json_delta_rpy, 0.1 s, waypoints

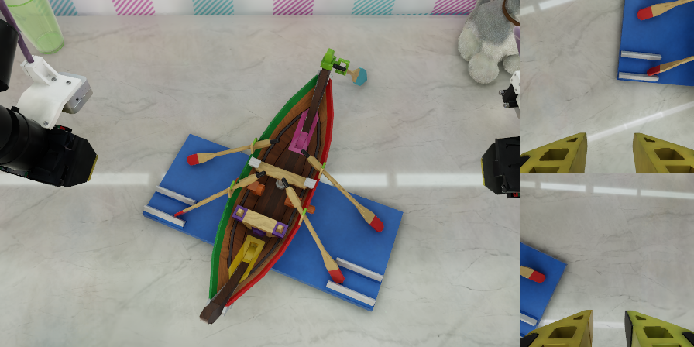R 278 -292 209, 39 -1 -92, 7 -100 4, 20. L 287 262 213, 26 -15 -95, -30 -95 7, 30. Camera 12 2 714, 46 3 -89, 1 -100 -2

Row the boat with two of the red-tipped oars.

{"right": {"position": {"x": -8.8, "y": -11.3, "z": -16.6}, "rotation": {"roll": 1.8, "pitch": 8.9, "yaw": -2.8}, "grip": 0.23}, "left": {"position": {"x": -12.8, "y": 37.7, "z": -11.9}, "rotation": {"roll": 4.1, "pitch": 1.4, "yaw": 13.6}}}
